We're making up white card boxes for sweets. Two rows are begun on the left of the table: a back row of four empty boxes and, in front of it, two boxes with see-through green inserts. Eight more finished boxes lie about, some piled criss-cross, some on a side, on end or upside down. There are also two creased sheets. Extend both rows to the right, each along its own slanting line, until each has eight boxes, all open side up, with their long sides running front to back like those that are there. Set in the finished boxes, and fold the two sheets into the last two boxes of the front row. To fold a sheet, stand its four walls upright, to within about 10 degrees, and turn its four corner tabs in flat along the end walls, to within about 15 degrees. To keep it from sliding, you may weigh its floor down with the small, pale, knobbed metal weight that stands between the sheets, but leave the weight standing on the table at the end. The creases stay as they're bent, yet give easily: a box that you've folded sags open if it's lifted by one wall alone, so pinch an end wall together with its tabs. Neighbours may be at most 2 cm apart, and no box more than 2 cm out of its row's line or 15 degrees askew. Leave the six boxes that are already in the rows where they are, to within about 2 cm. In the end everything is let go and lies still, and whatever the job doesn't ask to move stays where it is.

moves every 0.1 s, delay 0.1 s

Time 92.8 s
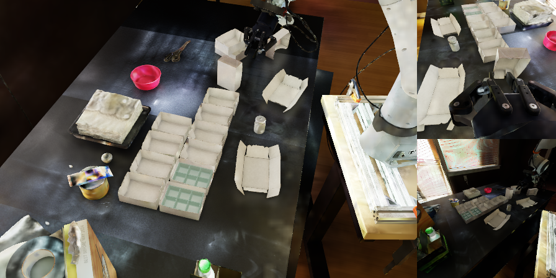C549 R540698523453559434418500558034e597587475

R502510506
R502507504
R500503502
hold
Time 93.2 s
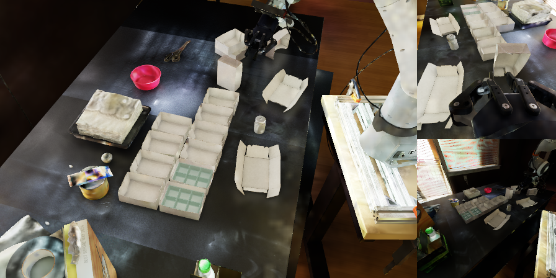C549 R541701525452557433419500558034e595590477

R499497499
R500497499
R500498498
R501498498
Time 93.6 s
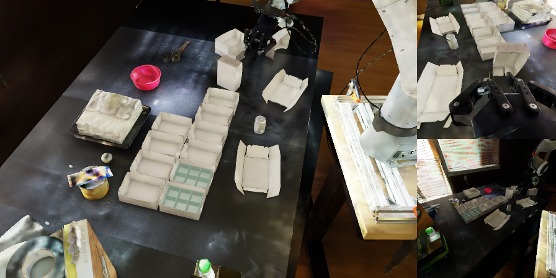C549 R541701525452557433418500558034e595590477

R500498498
R500498498
R500498498
R501498498
R501498498
R501499498
R501499498
R501500498
R501500498
hold
